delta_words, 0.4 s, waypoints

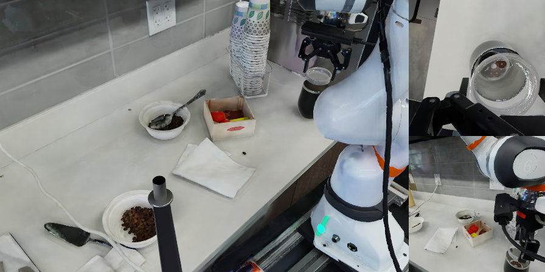R 361 595 993, -5 99 -9, -86 0 51, 79. Camera 745, 1 65 76, 100 -2 0

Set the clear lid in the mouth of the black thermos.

R down 14 near 2 ccw 1 close 40
